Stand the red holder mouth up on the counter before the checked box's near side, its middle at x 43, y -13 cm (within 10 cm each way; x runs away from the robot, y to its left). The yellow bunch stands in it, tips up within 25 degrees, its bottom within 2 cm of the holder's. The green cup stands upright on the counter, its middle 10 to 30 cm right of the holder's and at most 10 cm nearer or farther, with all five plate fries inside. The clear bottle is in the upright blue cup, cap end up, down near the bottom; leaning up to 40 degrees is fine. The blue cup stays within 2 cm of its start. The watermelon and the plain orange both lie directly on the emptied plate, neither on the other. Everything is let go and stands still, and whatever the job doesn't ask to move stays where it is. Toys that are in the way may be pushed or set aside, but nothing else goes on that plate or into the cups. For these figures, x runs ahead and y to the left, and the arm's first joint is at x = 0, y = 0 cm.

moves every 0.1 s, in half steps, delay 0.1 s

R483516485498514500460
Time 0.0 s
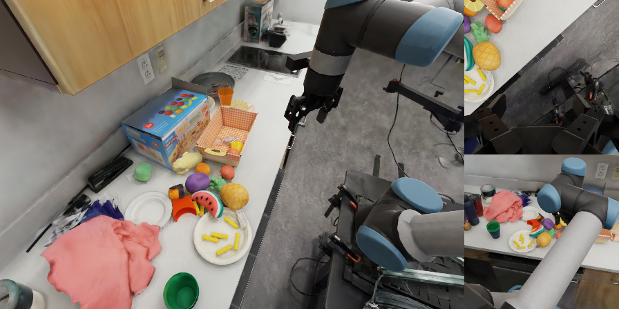C548 R548596360498600500590502543085

R468532468496526500460
R439562437494550500460
R415588412490570503490
R396610391488586503460
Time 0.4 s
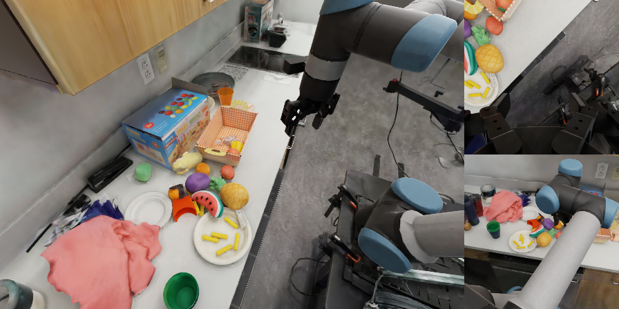C548 R543600355497600499595503531060

R385624378486598503466
R379632370484604503481
R377636366484606501481
R374636365484608501487
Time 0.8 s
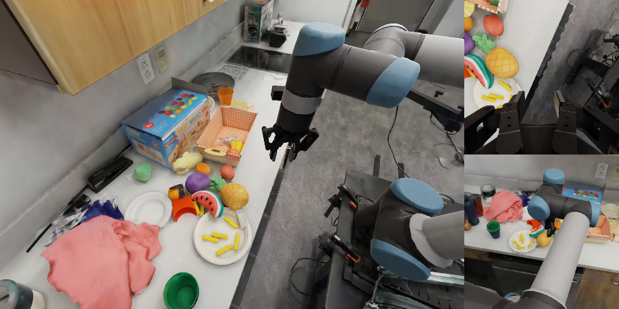C548 R530612344494600496600505495034

R374638363484608501500
R374638363484608501500
R376638362484608501500
R378638362484606501500
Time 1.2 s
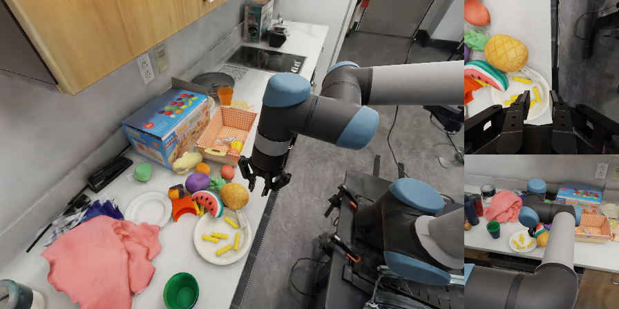C548 R514627328490599493587505452026

R380636364484606501500
R402628387488586501500
R423620410490566501500
R451588441494542500500
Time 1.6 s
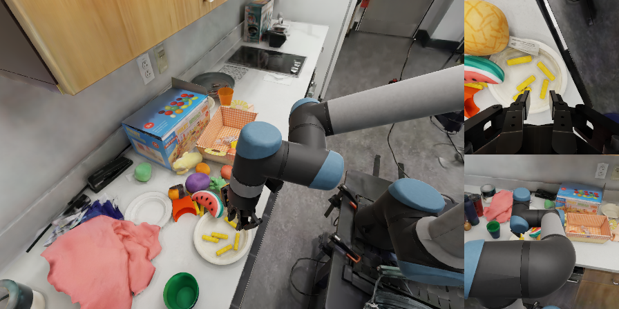C548 R498645312486599492556501417026

R472560463496524500500
R489536481498512500500
R497522490498506498500
R502514494
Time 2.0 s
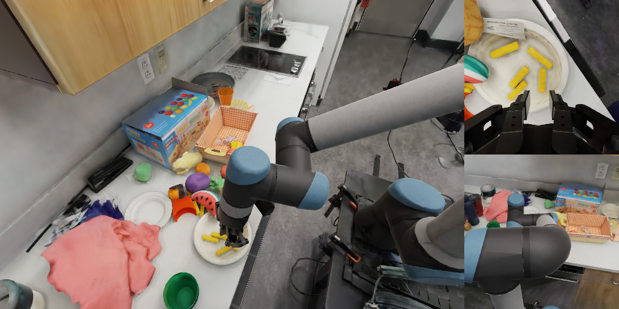C548 R495651307484598492548501412026

R504510496
R504508496
R504506498
R504502498
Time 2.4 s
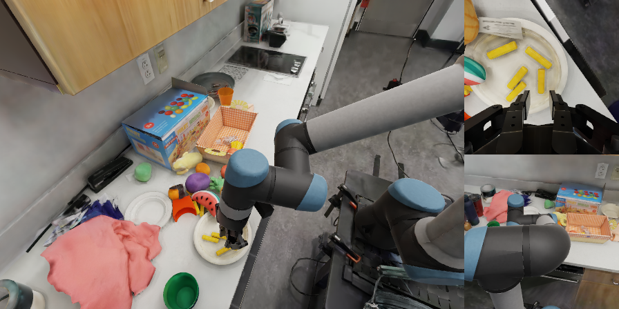C548 R495652307485598492547500412026

hold
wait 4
R498518500
R496540500
R494562498
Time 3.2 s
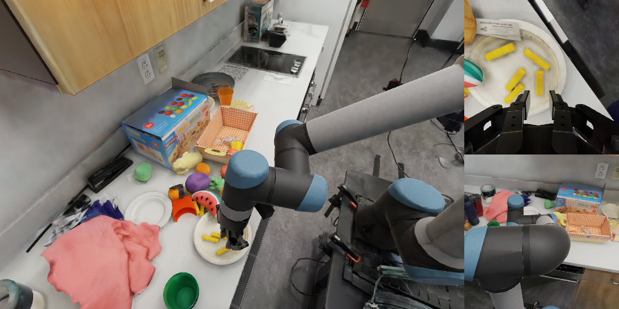C548 R495653307485599491547499412026

R494578496500502502500
R494576496
R496570496
R498556498
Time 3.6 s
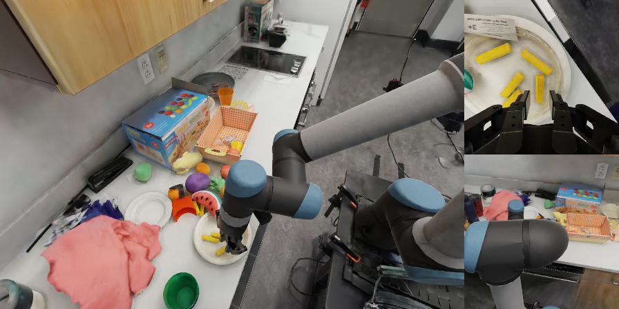C548 R495661306485598491547500412026

R498544498
R498530500
R498518500
R498510500
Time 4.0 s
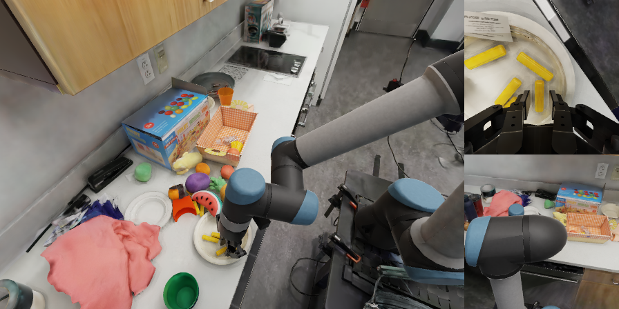C548 R494666306484598491547500412026

R500506500
R500504500502502500474
R500504500502502500474
R500504500500502500474
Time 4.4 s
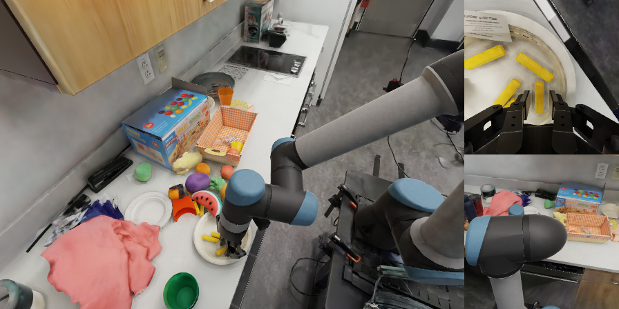C548 R494667306484598492546500411026

hold
R500502500500500500484
R500502500500500498488
R500502500500500498488
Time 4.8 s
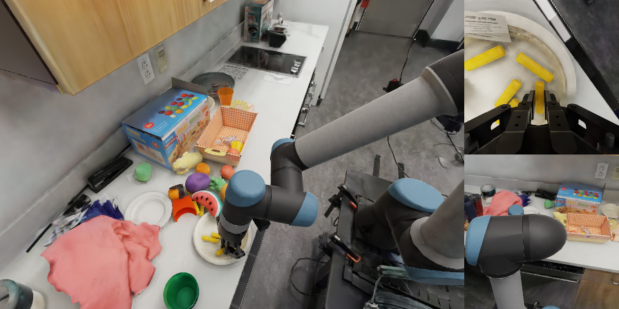C548 R494667306484598492546500411012

R502474502500500498488
R504446502
R504398502
R502356500
R479336473504488498490
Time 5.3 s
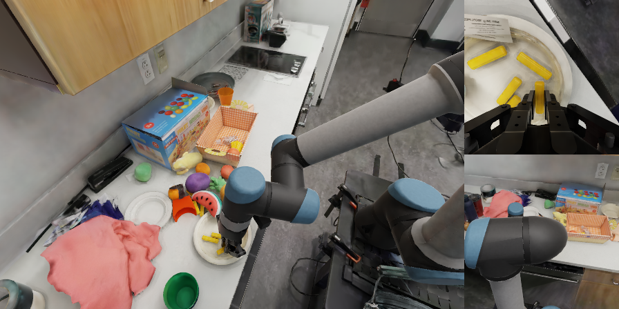C548 R495660306485599492546500411012

R457330446506474494490
R425356406511458489490
R401382373513446485490
R384408352515438483490
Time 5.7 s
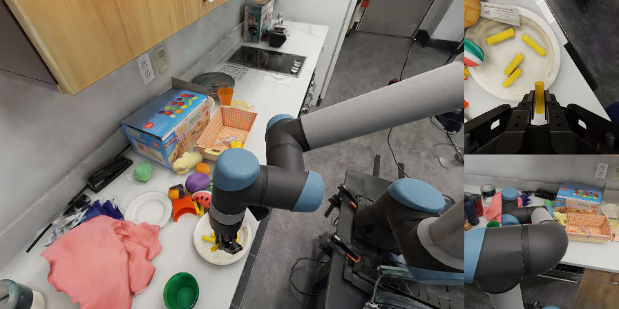C548 R489642299490599493556500417012

R375428341517434481490
R394470364515444483490
R416506390511454487490
R446518429508470492490
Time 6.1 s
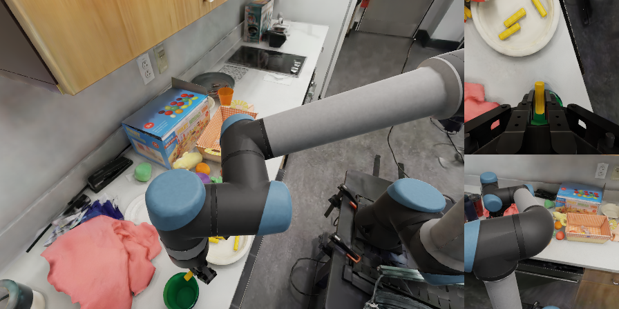C548 R475636281498600498575500434012

R468518458504482496490
R483510479502490498490
R491504490
R496500496
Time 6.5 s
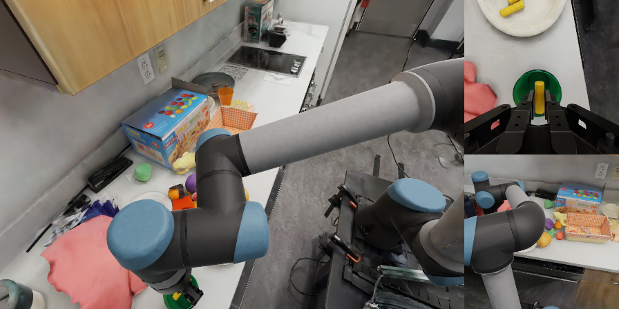C548 R471638276500600500579500439012

R498498498
R498496500
R498496500
hold
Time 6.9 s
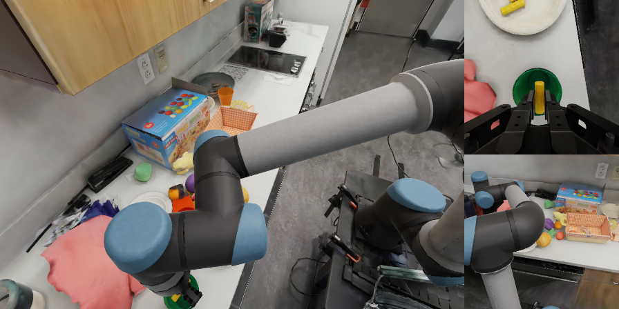C548 R471638276500600500580500440012

hold
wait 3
R498520502
R494538504
R494562504
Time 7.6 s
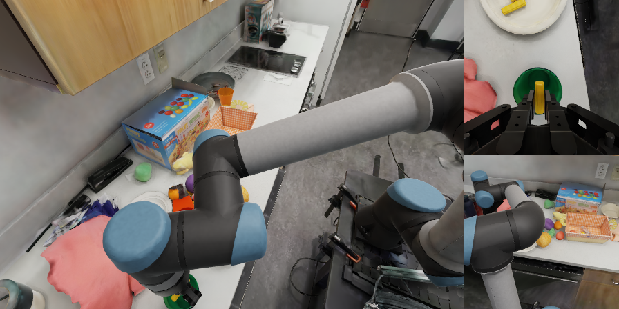C548 R470639276500600500580500440012

R496580504
R498580504
R498574504
R500560504
